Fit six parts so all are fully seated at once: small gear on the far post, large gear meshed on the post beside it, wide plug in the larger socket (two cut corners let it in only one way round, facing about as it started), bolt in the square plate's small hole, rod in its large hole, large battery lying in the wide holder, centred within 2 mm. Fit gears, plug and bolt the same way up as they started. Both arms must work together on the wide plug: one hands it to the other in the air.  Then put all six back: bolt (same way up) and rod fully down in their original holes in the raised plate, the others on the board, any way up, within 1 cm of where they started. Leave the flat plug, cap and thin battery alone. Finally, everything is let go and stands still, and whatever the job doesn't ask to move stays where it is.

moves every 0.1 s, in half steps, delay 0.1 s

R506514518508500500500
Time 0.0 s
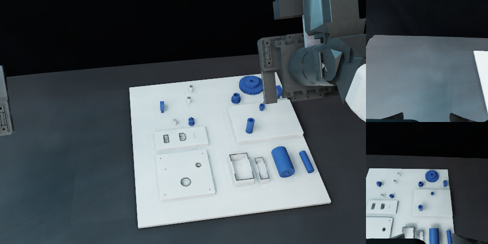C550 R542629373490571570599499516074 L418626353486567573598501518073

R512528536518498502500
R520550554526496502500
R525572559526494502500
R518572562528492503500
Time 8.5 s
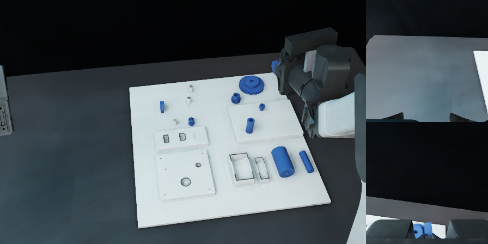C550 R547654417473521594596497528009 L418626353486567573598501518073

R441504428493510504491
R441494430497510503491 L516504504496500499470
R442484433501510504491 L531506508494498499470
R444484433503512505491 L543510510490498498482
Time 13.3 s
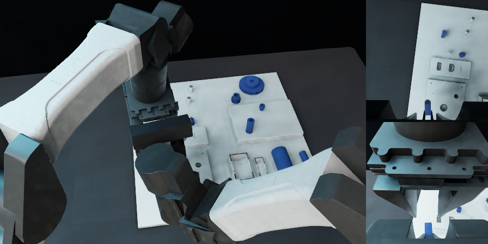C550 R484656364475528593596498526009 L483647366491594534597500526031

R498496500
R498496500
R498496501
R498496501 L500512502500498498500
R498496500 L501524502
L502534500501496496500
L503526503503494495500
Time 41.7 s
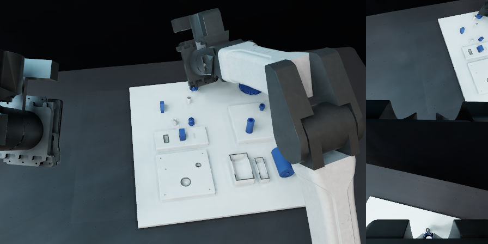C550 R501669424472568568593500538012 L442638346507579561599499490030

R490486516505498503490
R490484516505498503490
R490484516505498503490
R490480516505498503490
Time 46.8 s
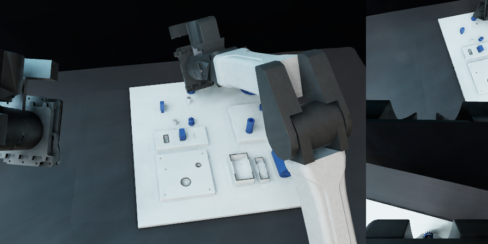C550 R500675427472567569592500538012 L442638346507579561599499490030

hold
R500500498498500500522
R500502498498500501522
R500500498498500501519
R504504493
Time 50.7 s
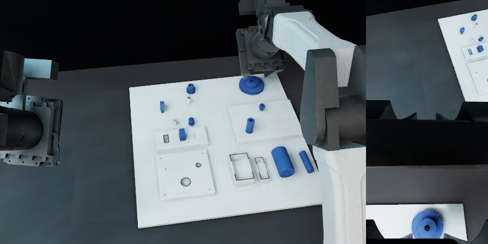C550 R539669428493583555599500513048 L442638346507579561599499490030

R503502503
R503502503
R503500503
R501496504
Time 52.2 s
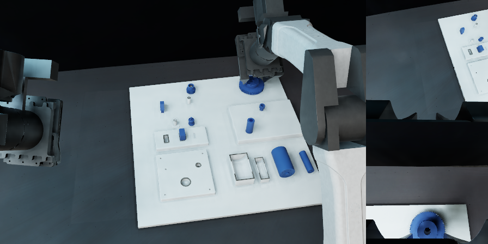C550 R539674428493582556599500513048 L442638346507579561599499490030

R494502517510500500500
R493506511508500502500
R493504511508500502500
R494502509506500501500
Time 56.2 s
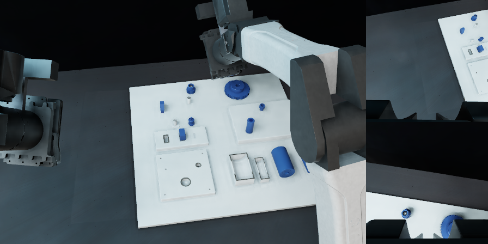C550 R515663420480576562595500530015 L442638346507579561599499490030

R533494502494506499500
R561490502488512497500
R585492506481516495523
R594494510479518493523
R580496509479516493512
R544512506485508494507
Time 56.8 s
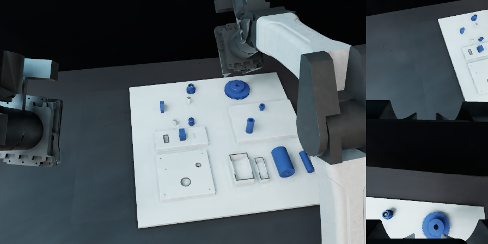C550 R527662423487579560598500521040 L442638346507579561599499490030

R515520508490502498509
R498522510496498499506
R495512511
R498504510
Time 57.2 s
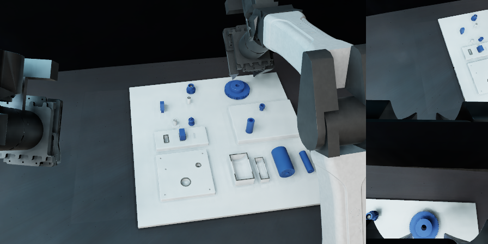C550 R532667424490582556598500518048 L442638346507579561599499490030

R498500510
R498500510502498499500
R499506506
R500510500499498498500
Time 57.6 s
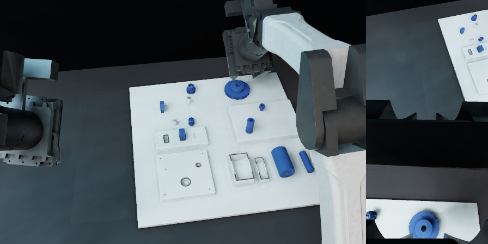C550 R531667425490582556598500518048 L442638346507579561599499490030

R499514496496498499500
R499516496
R499516496
R499516496
R501514496
R501514496
R501512496
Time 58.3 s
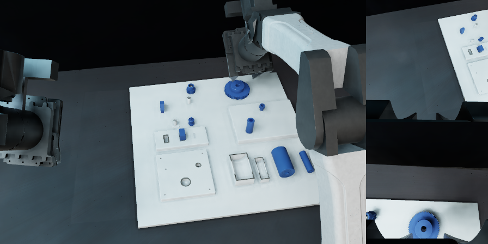C550 R531668425490583555598500518048 L442638346507579561599499490030

R501508496
R500504498
hold
hold
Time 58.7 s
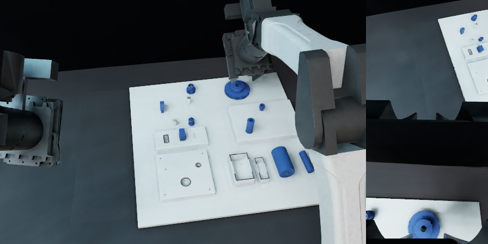C550 R532669424490583555598500518048 L442638346507579561599499490030

R493508502504498501500
R490516506506498501500
R487518509508496502500
R484508517512496503500
R480502522514496503500
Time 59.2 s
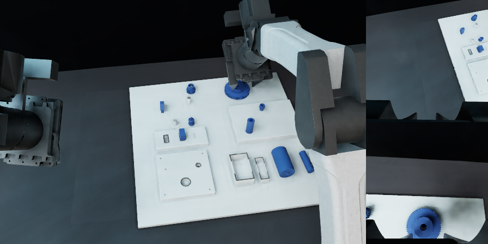C550 R532673423490584554598500518048 L442638346507579561599499490030

R480502522514496503500
R483500519512496503500
R486500517512496503500
R486500517510496502500
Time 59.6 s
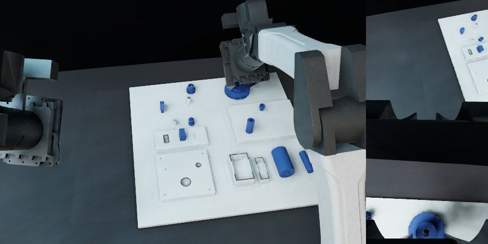C550 R530675425489581557598500519048 L442638346507579561599499490030

R488500516510496502500
R488498514510496502500
R489496512507496504500
R489492510505496503500
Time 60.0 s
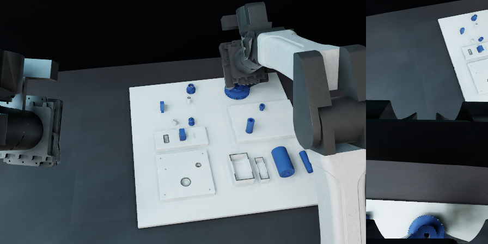C550 R530676426488580559598500519048 L442638346507579561599499490030

R488492507505496503500
R488492507503496503500
R490492508503496503500
R490492506
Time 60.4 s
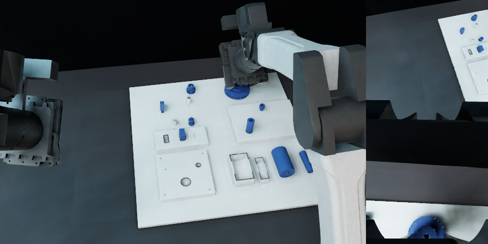C550 R530676426488580559598500520048 L442638346507579561599499490030

R490492506
R492492506
R495494505
R499494506
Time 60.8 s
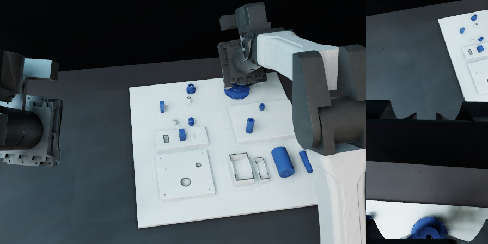C550 R528676426486579559598501521048 L442638346507579561599499490030

R501494504
R501494504
R501494504
R501494504
R501494504
R501494504
R501494504
R501496502
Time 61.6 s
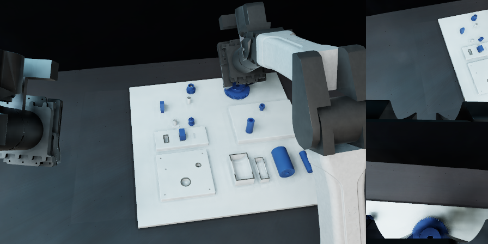C550 R528676426486579560598501521048 L442638346507579561599499490030

hold
hold
hold
R502502499500500498467
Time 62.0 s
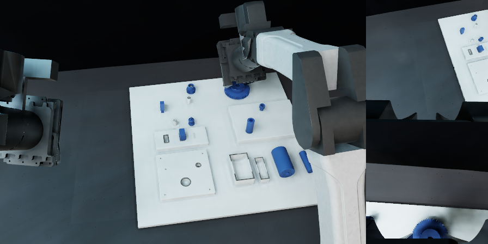C550 R528675427486579560598501521048 L442638346507579561599499490030

R502502499500500498467
R502502499500500498481
R502502499500502500487
R502502499500502500487
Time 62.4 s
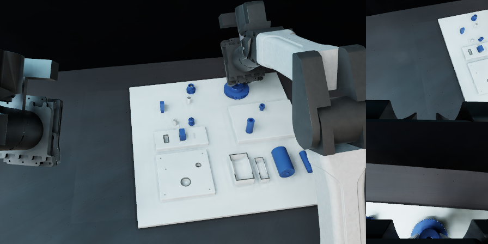C550 R528675427486579560598501522029 L442638346507579561599499490030

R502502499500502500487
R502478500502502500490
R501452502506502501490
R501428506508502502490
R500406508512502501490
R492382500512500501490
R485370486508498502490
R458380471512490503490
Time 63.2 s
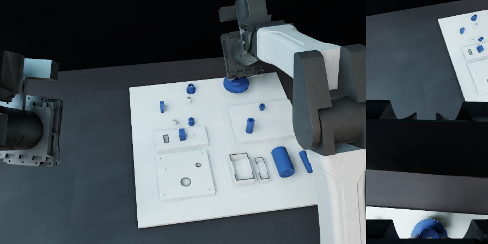C550 R528670429486577562598501522029 L442638346507579561599499490030

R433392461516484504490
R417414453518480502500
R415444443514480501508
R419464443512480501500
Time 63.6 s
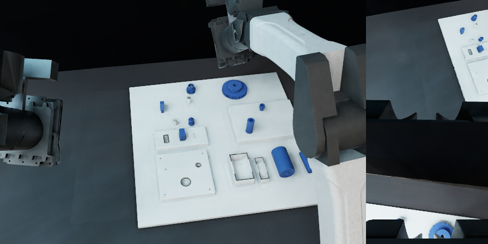C550 R517658425479573566596501529017 L442638346507579561599499490030

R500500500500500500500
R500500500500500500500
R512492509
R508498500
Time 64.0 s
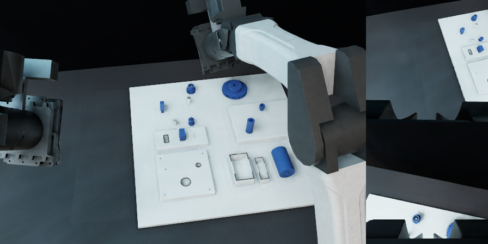C550 R510658421476572565594500535016 L442638346507579561599499490030

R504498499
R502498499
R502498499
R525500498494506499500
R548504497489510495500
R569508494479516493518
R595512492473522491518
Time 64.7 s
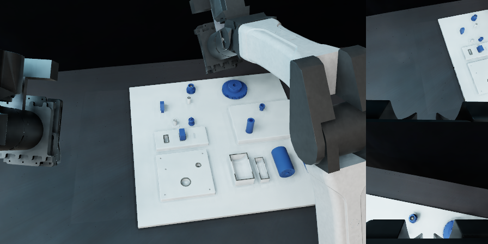C550 R513658422477573564594500533020 L442638346507579561599499490030

R593516490471522491510
R575536487471518491513
R552550490473514491514
R533552490477510494508
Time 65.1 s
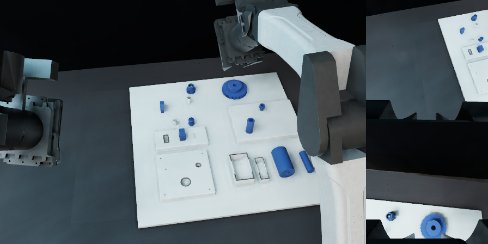C550 R526659424485578560597500524046 L442638346507579561599499490030

R517544496484506496500
R509528504494504499500
R503514511
R503510511
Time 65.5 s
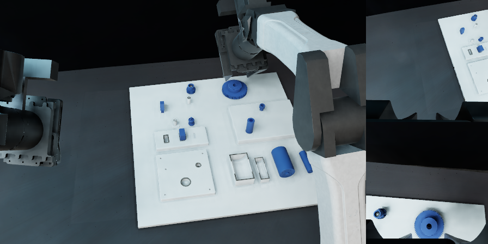C550 R528667424487583555597500523050 L442638346507579561599499490030

R504512509
R504510507
R506512501500504500500
R508520494496504499500
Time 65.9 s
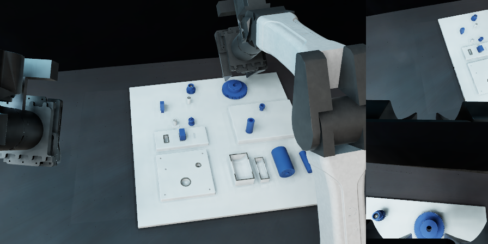C550 R527667425487582556597500523050 L442638346507579561599499490030

R509524490494504499500
R509526488492504498500
R509526490494504499500
R509524490494504499500
R509524490494504499500
R509522490494504499500
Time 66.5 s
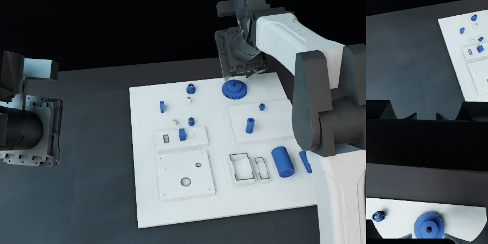C550 R527667425487582556597500523050 L442638346507579561599499490030

R508522492494504499500
R508520492494504499500
R507514496
R505510495
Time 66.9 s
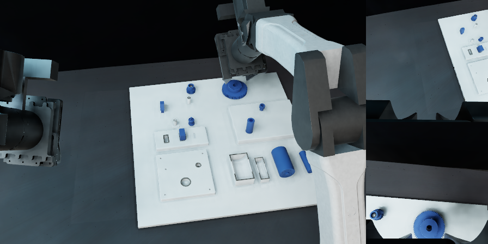C550 R528669424487583555597500522050 L442638346507579561599499490030

R505506497
R502502499
hold
hold
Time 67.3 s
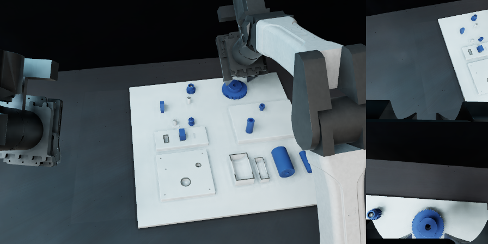C550 R528670424488583554598500521050 L442638346507579561599499490030

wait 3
R499506506504500501500
R498514510506500501500
R495518511508498502500
R495520513510498502500
R496516517512498503500
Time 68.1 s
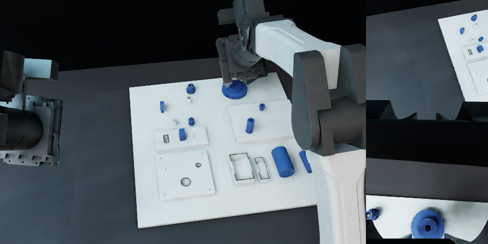C550 R528672424488583555598500521050 L442638346507579561599499490030

R493512519512498503500
R493508521512498503500
R493506521512498503500
R494506515510498502500
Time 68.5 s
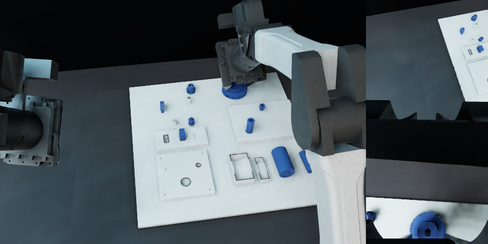C550 R528675425488581557598500521050 L442638346507579561599499490030

R495506511508498502500
R496504509506498501500
R496500509505498503500
R496500507
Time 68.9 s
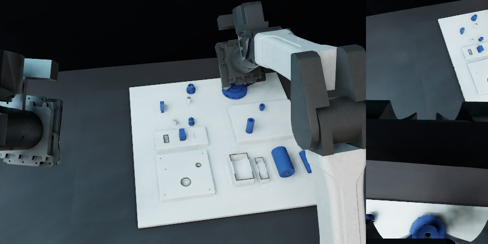C550 R528676426487580559598500521050 L442638346507579561599499490030

R496500507
R497502505
R495500503
hold
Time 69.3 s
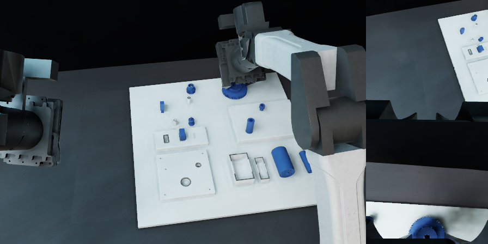C550 R528676427487579560598500520050 L442638346507579561599499490030

hold
hold
hold
hold
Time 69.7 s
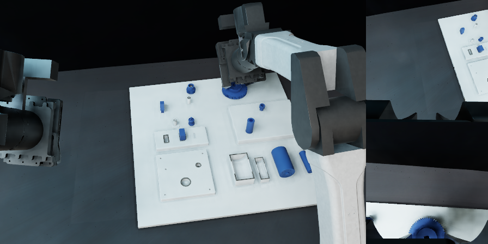C550 R528676427487579560598500520050 L442638346507579561599499490030

hold
R498500500500500500467
R498500500500500500467
R498500500500500500481
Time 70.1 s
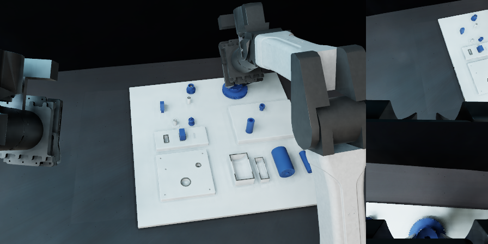C550 R528676427487579560598500521033 L442638346507579561599499490030

R499500498500500500489
R499500498500500500489
R499500498500500500489
hold
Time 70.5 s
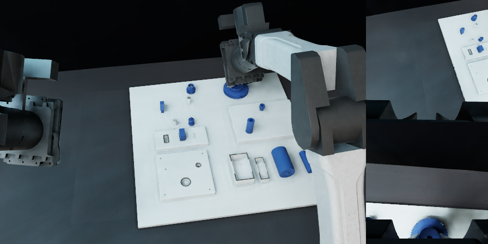C550 R528676427487578561598500521030 L442638346507579561599499490030

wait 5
R501494496
R501486496
R501486496
R501486496
R501488496
R501488496
R501488496
R501488496
R501488496
R501488496
R500488498
R502488500
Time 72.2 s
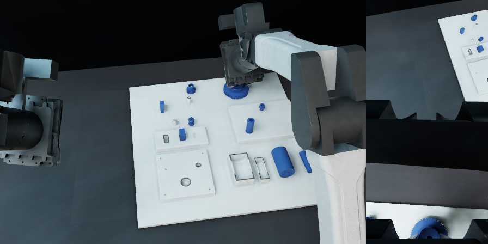C550 R528676427487579560598500521030 L442638346507579561599499490030

R501488502
R501488506
R498490508
R498490508
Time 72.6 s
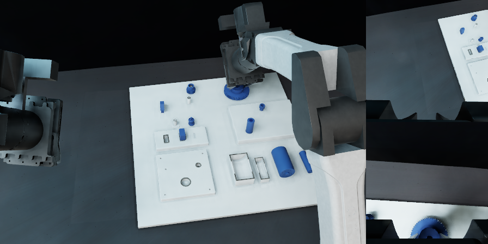C550 R528676425487580559598500521030 L442638346507579561599499490030

R498490510
R497490512
R498474510
R498458510
R498444510
